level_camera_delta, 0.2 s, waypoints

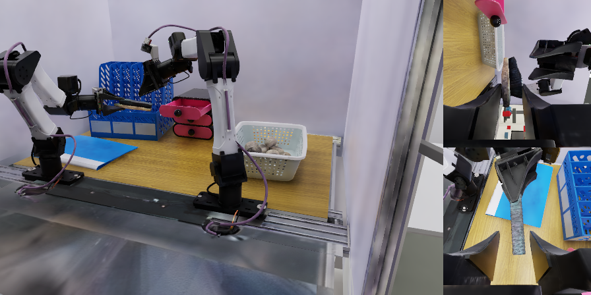R -278 235 1165, -92 38 10, 12 3 99, 46. L -366 286 1178, 95 3 30, 2 -100 2, 31. Camera 493, 0 36 93, 100 0 0

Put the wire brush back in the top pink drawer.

R495501503502498501501 L500500500500500500469
